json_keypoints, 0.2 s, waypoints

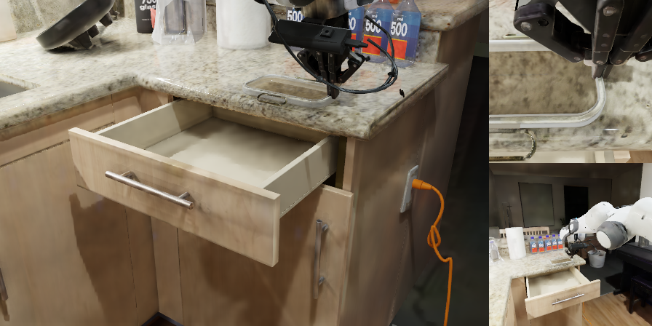R 864 -12 25, 32 -2 -95, -9 -100 -1, 4. Camera -39 -345 328, 78 46 -43, 51 -86 0
{"arm": {"points": [825.2, -9.8, 138.3, 865.0, -0.6, 24.8, 863.0, -24.1, 24.7]}}

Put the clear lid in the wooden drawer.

{"arm": {"points": [821.5, -11.0, 155.3, 859.6, -3.8, 41.2, 857.7, -24.0, 41.1]}}
